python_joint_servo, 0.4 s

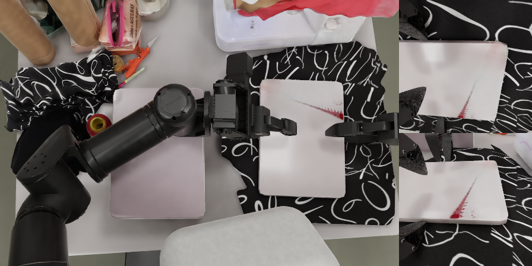R joints -38 -62 44 -78 -102 75 11, 365 -262 44, 0 69 -73, 0 -73 -69, 77. L joints -43 19 -62 -88 134 33 62, 364 -124 37, 0 -52 -85, 1 -85 52, 77. Camera 156 42 1074, 19 1 -98, 4 -100 0
right.servo_j([-0.657, -1.075, 0.761, -1.357, -1.782, 1.310, 0.199])
right.gripper.move(0.077)
left.servo_j([-0.750, 0.337, -1.084, -1.534, 2.341, 0.570, 1.080])
left.gripper.move(0.077)

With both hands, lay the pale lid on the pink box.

right.servo_j([-0.708, -1.136, 0.737, -1.408, -2.016, 1.385, 0.032])
right.gripper.move(0.075)
left.servo_j([-0.742, 0.389, -1.007, -1.679, 2.433, 0.551, 1.118])
left.gripper.move(0.075)
